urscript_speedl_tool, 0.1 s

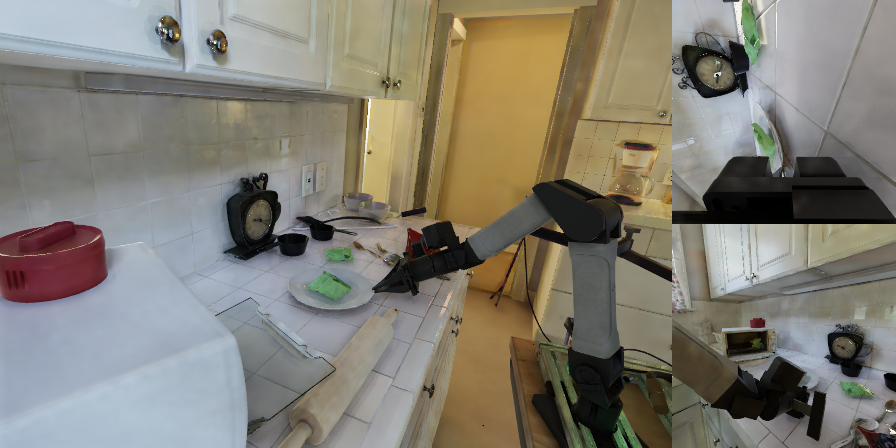R 125 422 800, -85 47 21, 45 88 -17, 4. Camera 450, 2 31 95, 100 -6 0

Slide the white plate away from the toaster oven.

speedl(in_tool([0.061, 0.019, -0.036, 0.00, 0.18, 0.09]), a=5)
rq_move(248)
